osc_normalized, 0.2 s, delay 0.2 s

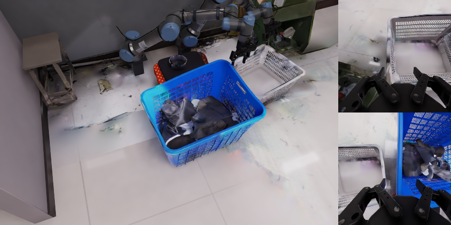R 612 363 440, 25 -15 -96, 4 -99 16, 88. L 384 838 307, 52 13 -84, 19 -98 -3, 87. Camera 1612 -508 1650, -54 19 -82, 35 94 -1

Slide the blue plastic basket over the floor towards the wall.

[0.001, -0.001, -0.003, 0.003, -0.002, 0.001, -1.00, 0.000, 0.000, 0.000, 0.000, 0.000, 0.000, -0.99]
